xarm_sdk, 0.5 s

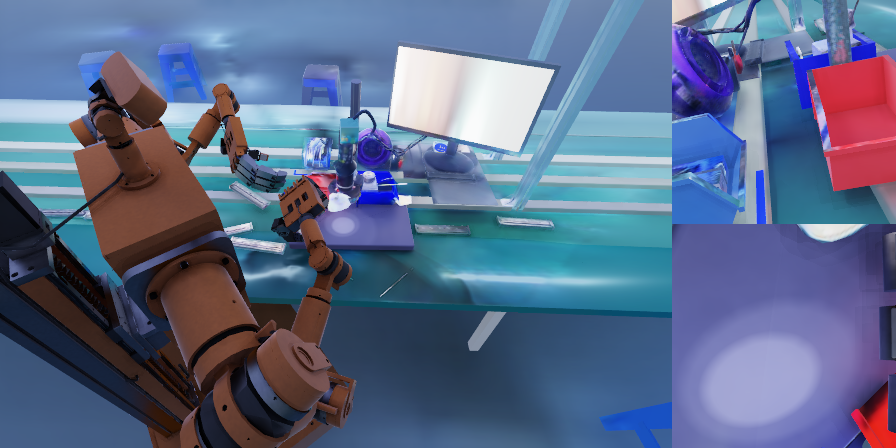R 379 111 25, 31 -30 -90, -90 -38 -19, 62, tips -134 -48 135, -162 -117 132, -140 -147 130, -117 -173 117. L 405 428 102, 93 2 -37, 14 -94 31, 121, tips -131 38 143, -217 178 106, -191 209 105, -161 233 93. Camera 9 -557 845, 40 56 -72, 82 -58 0
right.set_servo_cartesian([379.2, 111.3, 25.0, -168.3, -23.2, -71.6])
right.set_gripper_position(459)
right.move_thumb(-134.0, -48.1, 134.9)
right.move_index(-161.7, -117.2, 131.6)
right.move_middle(-140.2, -147.2, 129.6)
right.move_ring(-116.7, -173.1, 116.6)
left.set_servo_cartesian([404.9, 427.5, 102.1, 140.1, -60.9, 44.8])
left.set_gripper_position(850)
left.move_thumb(-131.5, 37.6, 143.2)
left.move_index(-217.0, 178.4, 106.0)
left.move_middle(-191.2, 208.6, 105.1)
left.move_ring(-161.3, 232.7, 93.5)

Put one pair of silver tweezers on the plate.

right.set_servo_cartesian([372.0, 104.5, 54.0, -167.6, -22.5, -72.3])
right.set_gripper_position(505)
right.move_thumb(-133.7, -46.9, 135.9)
right.move_index(-168.8, -122.6, 131.3)
right.move_middle(-147.0, -152.8, 129.1)
right.move_ring(-123.1, -178.7, 116.0)
left.set_servo_cartesian([404.9, 427.5, 102.1, 140.3, -60.9, 44.6])
left.move_thumb(-131.4, 37.5, 143.2)
left.move_middle(-190.6, 208.2, 105.6)
left.move_ring(-160.4, 232.0, 94.4)
